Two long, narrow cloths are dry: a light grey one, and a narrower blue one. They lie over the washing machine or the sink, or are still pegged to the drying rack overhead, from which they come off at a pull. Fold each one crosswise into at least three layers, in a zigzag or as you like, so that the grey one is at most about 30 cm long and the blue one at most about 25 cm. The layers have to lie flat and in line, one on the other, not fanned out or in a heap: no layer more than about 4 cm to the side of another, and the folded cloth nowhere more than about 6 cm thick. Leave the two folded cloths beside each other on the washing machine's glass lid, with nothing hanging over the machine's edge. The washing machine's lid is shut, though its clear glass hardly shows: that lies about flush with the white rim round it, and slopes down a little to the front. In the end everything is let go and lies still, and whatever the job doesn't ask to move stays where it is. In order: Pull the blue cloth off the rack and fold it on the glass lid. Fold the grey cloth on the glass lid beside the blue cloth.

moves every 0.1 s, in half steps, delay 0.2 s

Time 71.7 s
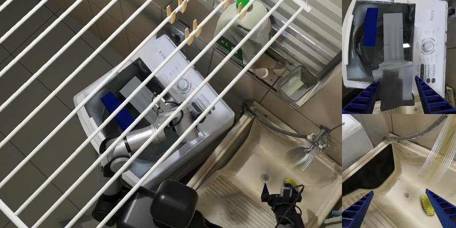C576 R617976290498560580600503500103e587942178 L497930358478590539572488569067e452875308

L493502509
L486506519503498501490
L479508522
L481510521502500504490
L481510521
L483512520501500502490
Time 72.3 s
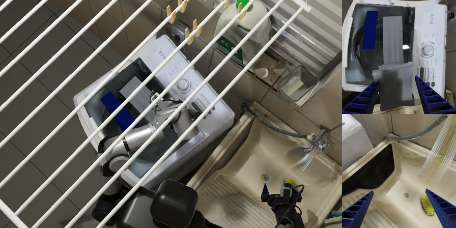C576 R617976290498560580600503500103e587942178 L494931362477589540572488569067e451876309

L481510521501498502490
L482514519502500504490
L482516519
L482518519501500502490
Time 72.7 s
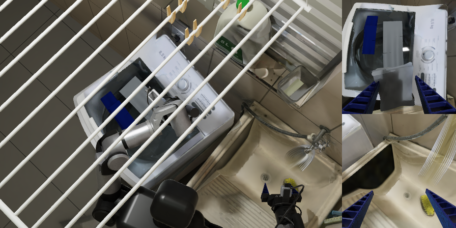C576 R617976290498560580600503500103e587942178 L490933366475588541572488569067e449876310

L482516519503498501490
L481516517
L482516519502500504490
L484516518
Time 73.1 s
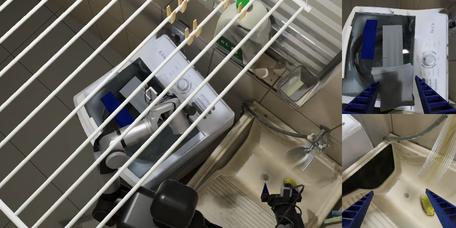C576 R617976290498560580600503500103e587942178 L487936370475587543571487569067e446877311

L486520513
L486524513501500502490
L486526513
L486526513
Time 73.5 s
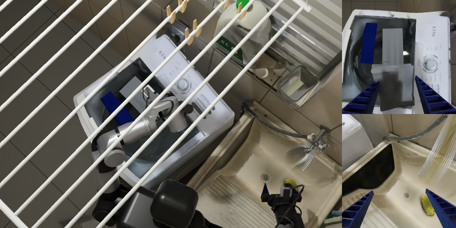C576 R617976290498560580600503500103e587942178 L484939373473586544572487569067e445878313

L486524513501498502490
L486524513
L489520509
L487522510
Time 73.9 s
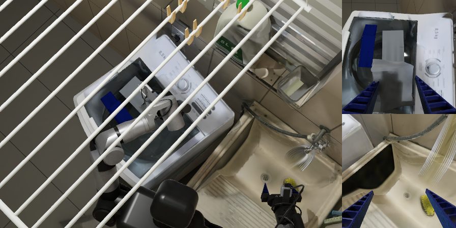C576 R617976290498560580600503500103e587942178 L481944376472585544572488569067e443879314

L488524512501500502490
L486528513
L487528510e486516519
L487526510501500502490e484518520
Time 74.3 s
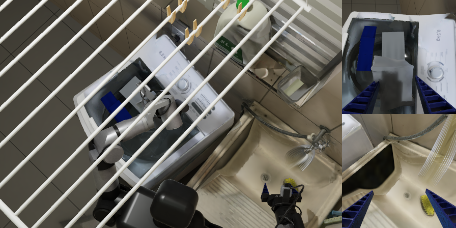C576 R617976290498560580600503500103e587942178 L479948379472585545572488569067e441881316

L488526507
L492522506
L489522509501498502490
L488524512
